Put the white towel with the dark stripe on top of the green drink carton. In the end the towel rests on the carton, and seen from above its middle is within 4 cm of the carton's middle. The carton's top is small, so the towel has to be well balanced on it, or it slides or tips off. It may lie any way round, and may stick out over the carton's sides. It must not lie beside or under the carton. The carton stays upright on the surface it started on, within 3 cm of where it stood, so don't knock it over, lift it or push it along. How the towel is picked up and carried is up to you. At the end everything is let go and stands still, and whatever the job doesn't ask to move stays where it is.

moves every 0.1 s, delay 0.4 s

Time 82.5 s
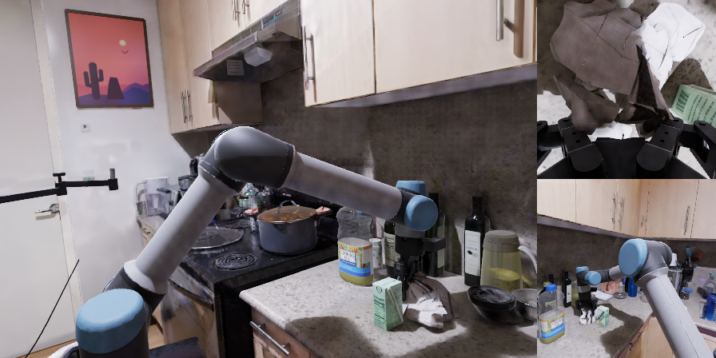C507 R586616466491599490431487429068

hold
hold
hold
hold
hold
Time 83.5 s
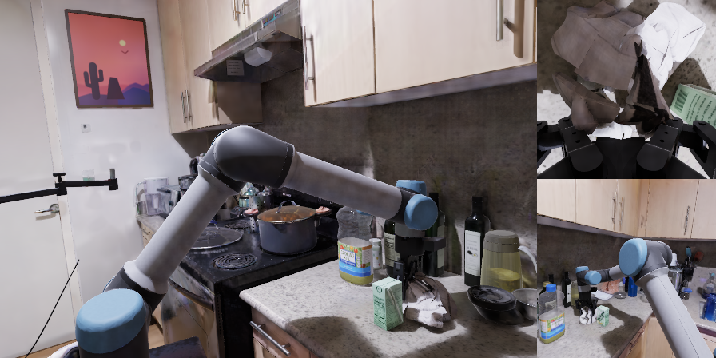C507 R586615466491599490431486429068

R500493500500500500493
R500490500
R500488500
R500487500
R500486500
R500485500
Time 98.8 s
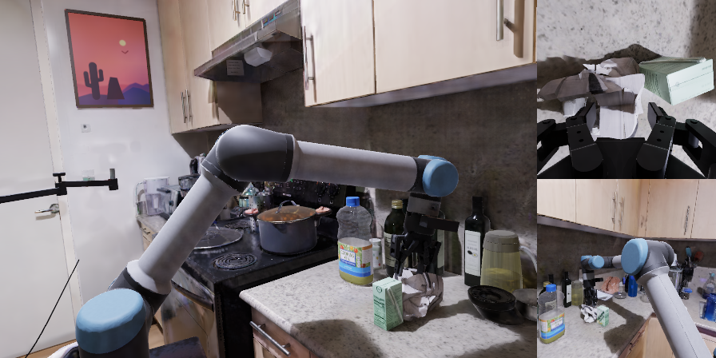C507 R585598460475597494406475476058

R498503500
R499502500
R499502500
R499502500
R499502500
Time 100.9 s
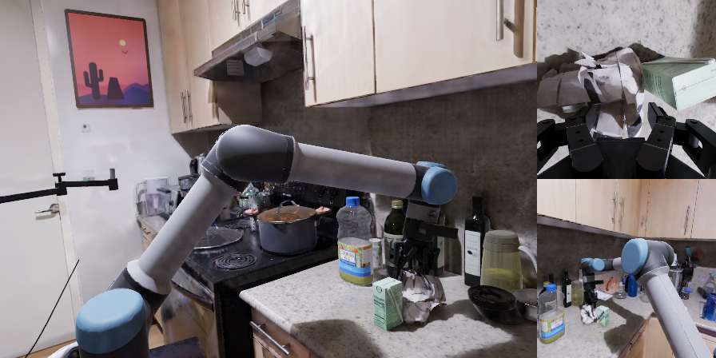C507 R584602460475597494406475476058

R506478502498522497500
R504485502497533495500
R503488501496539494500
R503489500496543493500
R503490500496545493500
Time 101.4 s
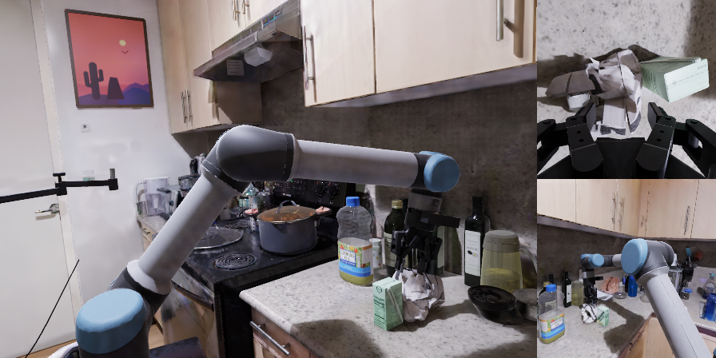C507 R586595460476597494406475478058

R503490500496546492500
R502490500496546492500
R502491500496546492500
R502491500496546492500
R502491499496546492500
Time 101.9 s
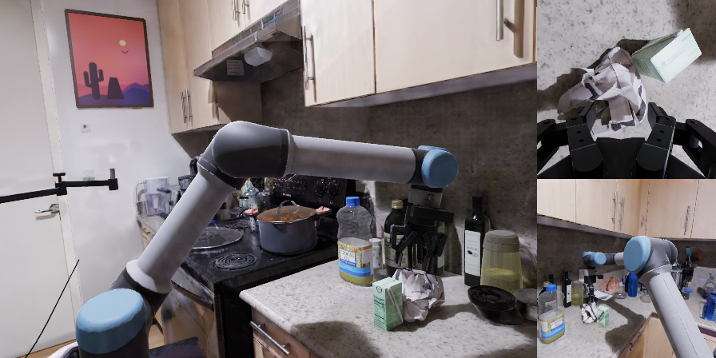C507 R587592460480598499404480517058

R502491499496546492500
R502492497496546492500
R502493496496546492500
R502495495496546492500
R502496495496546493500
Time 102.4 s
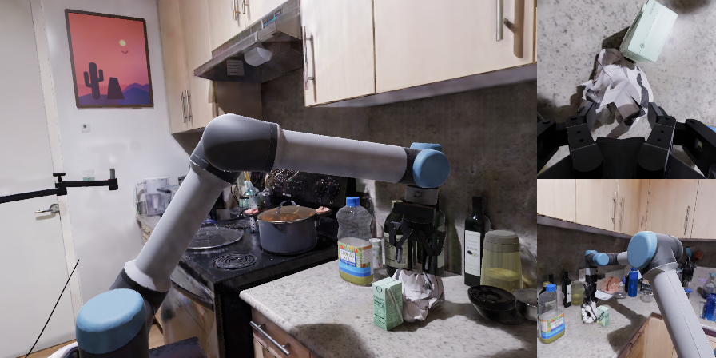C507 R587591460488599502422490561058

R501497496497535494500
R500497498498523496500
R500497499499513497500
R500497500500506498500
R500497501500503499500
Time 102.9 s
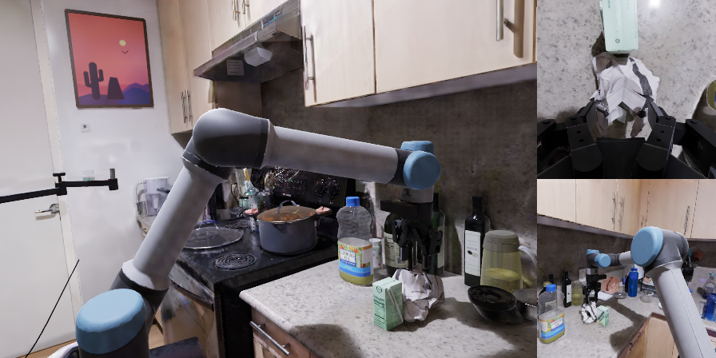C507 R588590459496600501454497589058

R499497501
R499497501
R499497501
R500498501
hold
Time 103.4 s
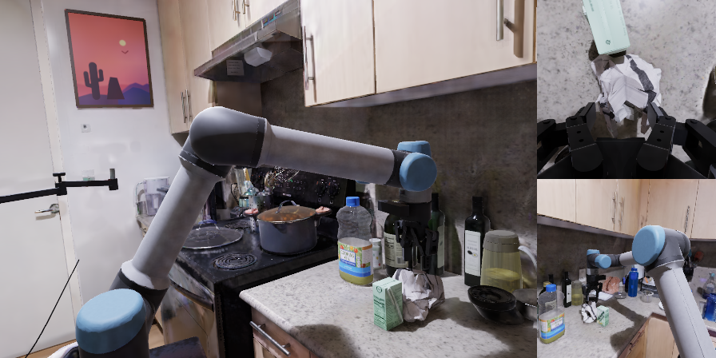C507 R589590458500600500473500596058

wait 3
R502501495509500502510
R504502490517500505510
R505503485525500507510
R506504482530500508510
R506506480533500509500
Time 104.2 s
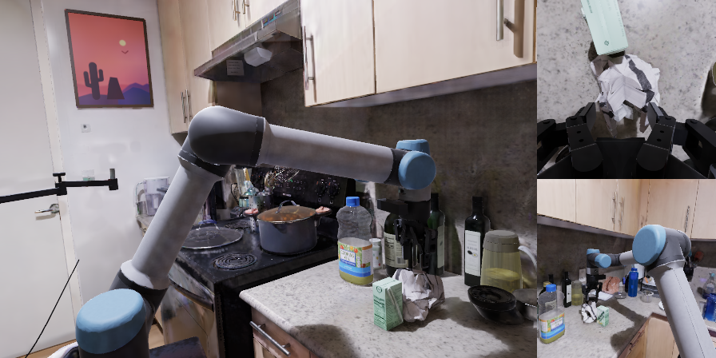C507 R588589459500600500474500596058

R506508480534500509500
R505511480535500509500
R505514480535501510500
R504512485527501508500
R502510489519501505500
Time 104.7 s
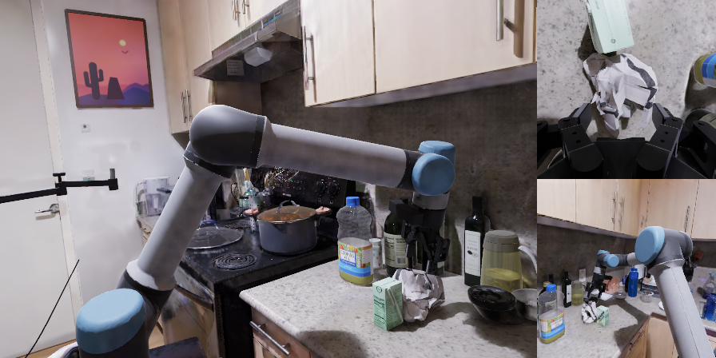C507 R590589455493597524474475593068

R502507493511501503500
R501505496505501502500
R500505498
R500505498
R500504499
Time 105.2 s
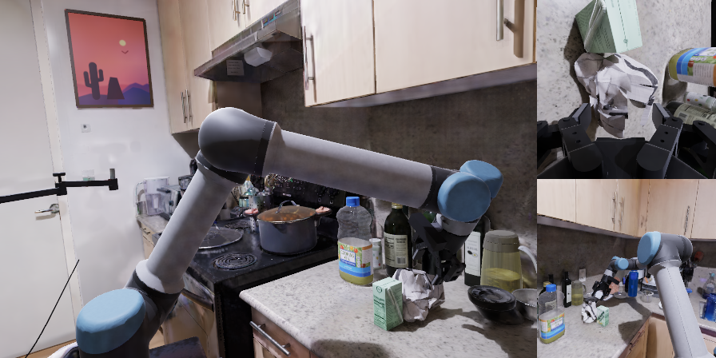C507 R591592450485584553477445581068

R500503499
hold
hold
hold
hold
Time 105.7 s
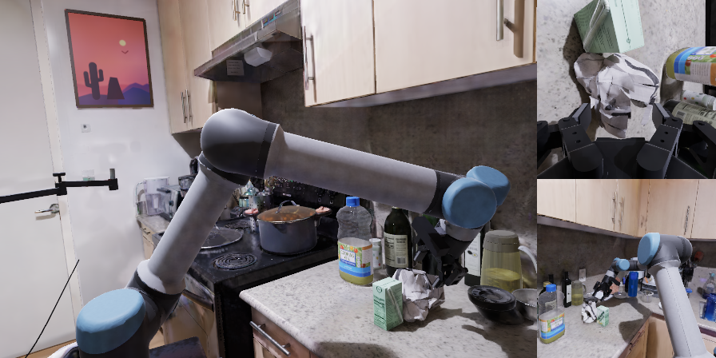C507 R591593449485582555479442579068

hold
R500502499500500499485
R501505499500500499485
R501509499500500499485
R501512500
R500513502
R499513504
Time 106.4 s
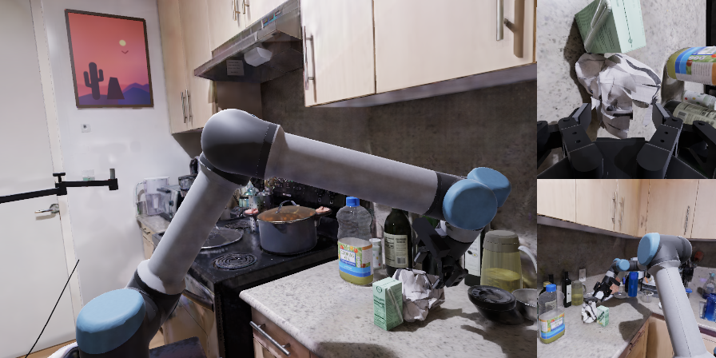C507 R591593449484582555479443579068

R499510504
R499507503
R499504503
R500502502
hold
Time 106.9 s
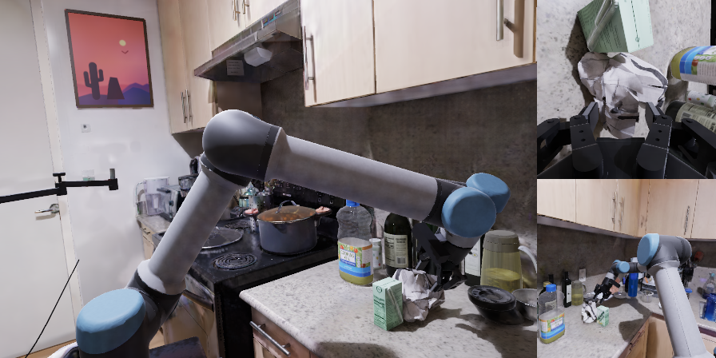C507 R591596449485582555479443579053

hold
hold
hold
hold
hold
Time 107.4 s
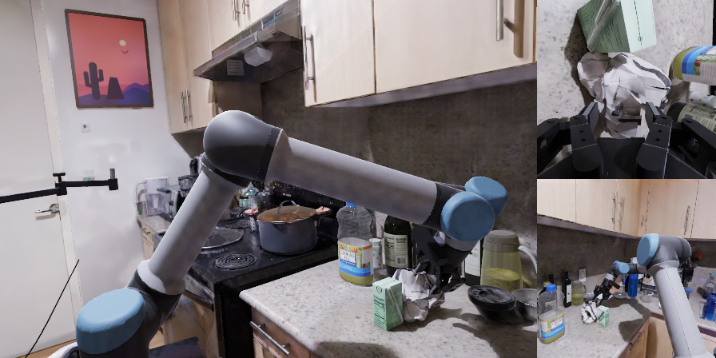C507 R591598450485582555479443579053

R500500500
R500501501
hold
R499502502
R499503502
R499504502
R499504502
R499505502
R499505502
R499505502
R499505503
R499505503
R498505503
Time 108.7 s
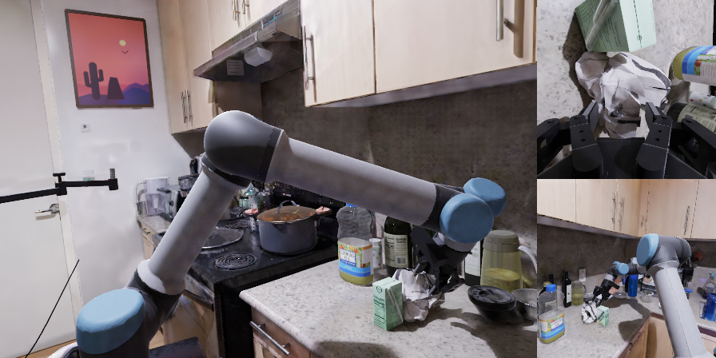C507 R591599451485582555478443579053

R498505502
R498505502
R498505502
R499505502
R499505503
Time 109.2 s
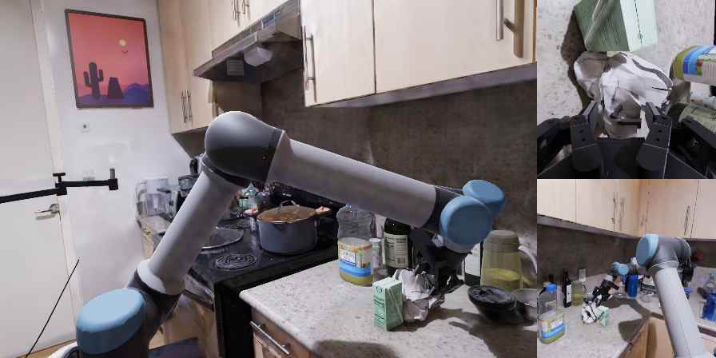C507 R591600452485582555478443579053

R499505503
R499505503
R498505502
R498505502
R498505502
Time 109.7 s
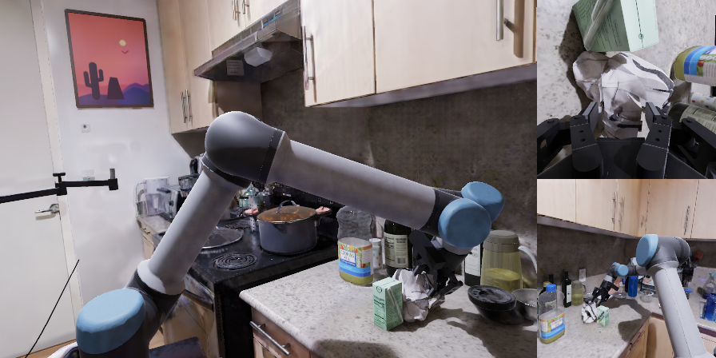C507 R591601452485582555478443579053

R499505502
R499505503
R499505503
R499505503
R498505502
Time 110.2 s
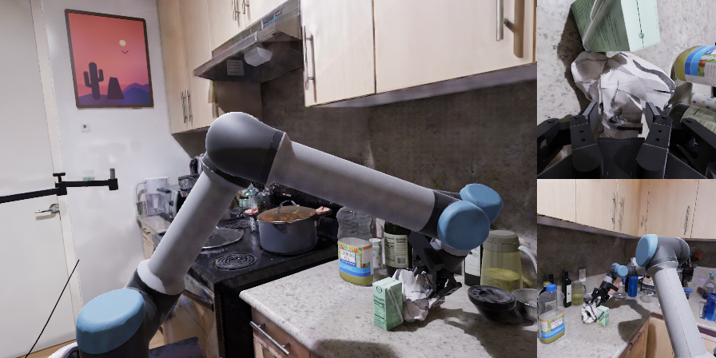C507 R591602453485582555478443579053

R498505502
R498505502
R498505502
R499505503
R499505503
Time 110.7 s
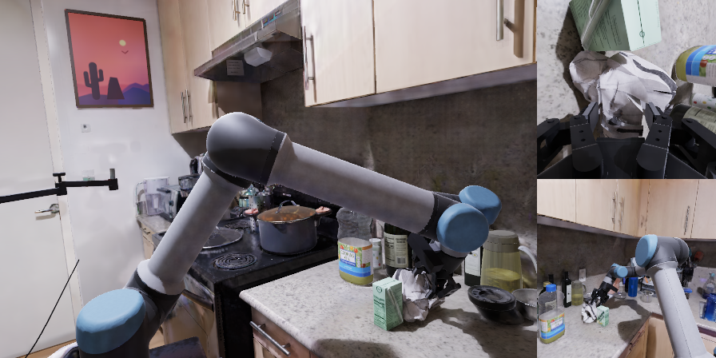C507 R590603454485582555478443579053

R499505503
R498505502
R498505502
R498505502
R498505502
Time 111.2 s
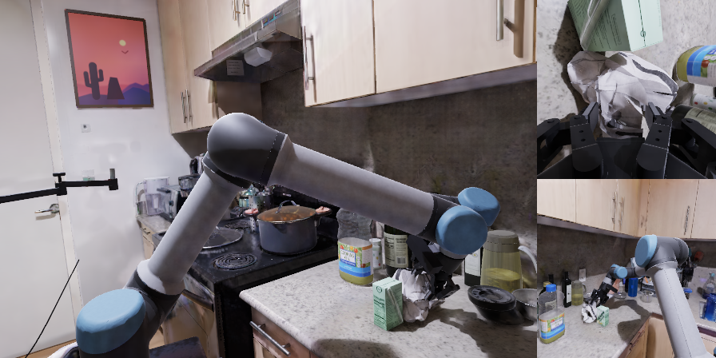C507 R590604454485582555478443579053

R499505503
R499505503
R499505503
R498505502
R498504502
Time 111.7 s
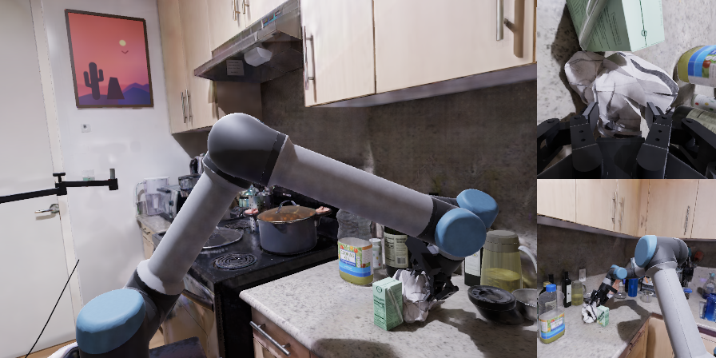C507 R590605455485582555478443579053

R498503501
R499503501
R499502500
R499502500
hold
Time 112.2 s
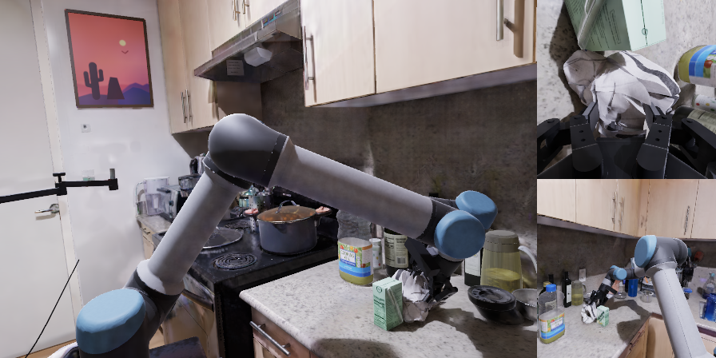C507 R590606456485582555478443579053

hold
hold
hold
hold
hold
R500501500
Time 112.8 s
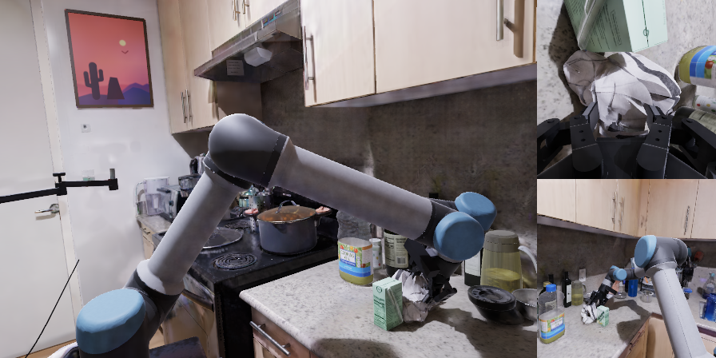C507 R590606456485582555478443579053

R499503501
R499503501500500500487
R499503501500500500487
R499502501500500500487
hold
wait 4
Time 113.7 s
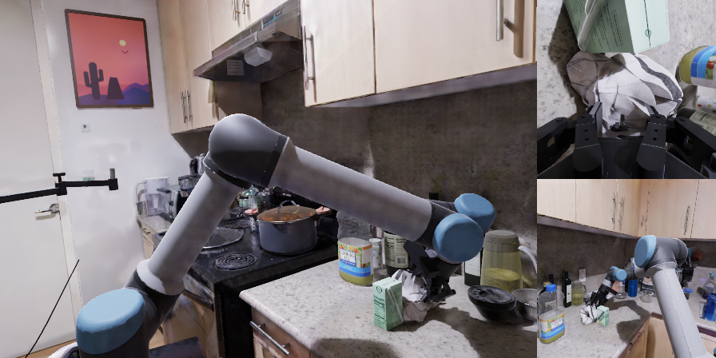C507 R589607456485582555478443579041

hold
hold
hold
R500500500500500501493
R500500500500500501493
R500500500500500500493
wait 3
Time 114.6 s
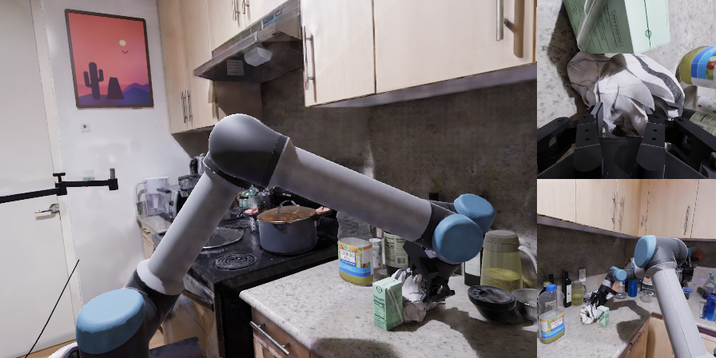C507 R589607456485582555479443579040

hold
hold
hold
hold
hold
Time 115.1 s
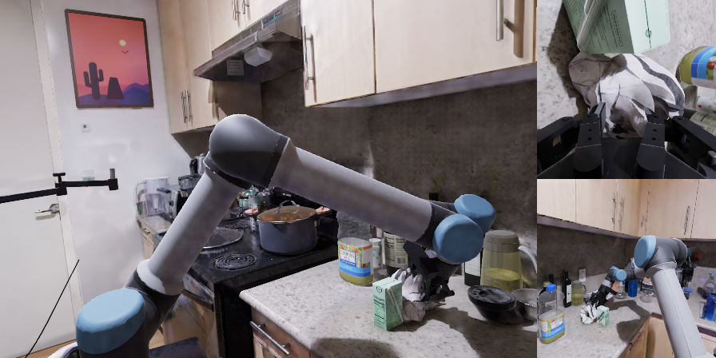C507 R589607456485582555479443579034

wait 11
R502496500
R503492501
R505484502
R507478503
R508472503
R508468503
R506474502
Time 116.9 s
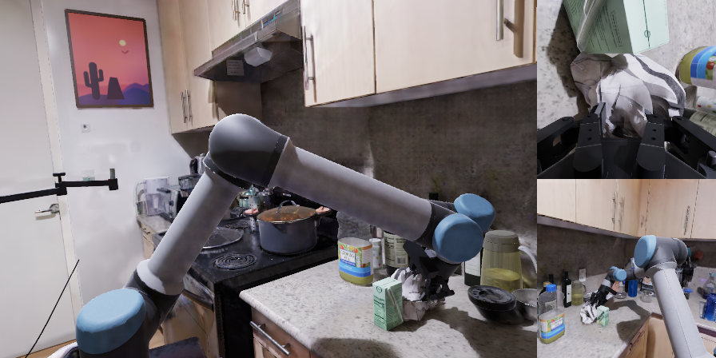C507 R589607456485582555479443579034

R504481502
R503488501
R502493501
R502495501
R502497500
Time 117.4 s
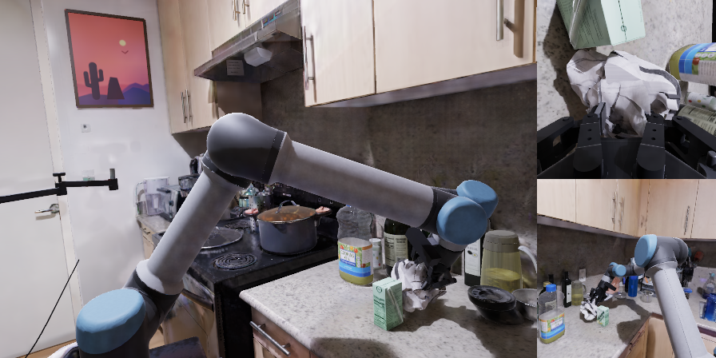C507 R591600457485582555479443579034

R501498500
hold
hold
hold
hold
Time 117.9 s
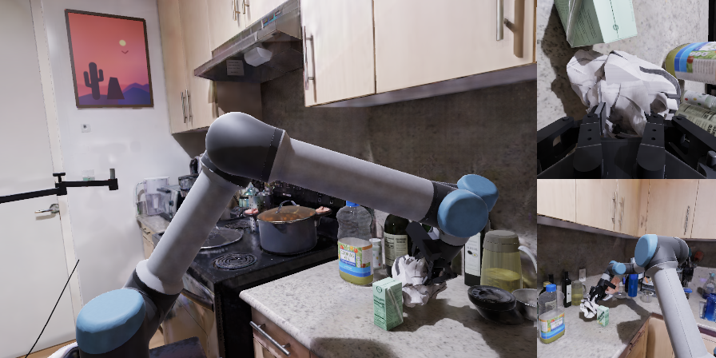C507 R591597457485582555479443579034

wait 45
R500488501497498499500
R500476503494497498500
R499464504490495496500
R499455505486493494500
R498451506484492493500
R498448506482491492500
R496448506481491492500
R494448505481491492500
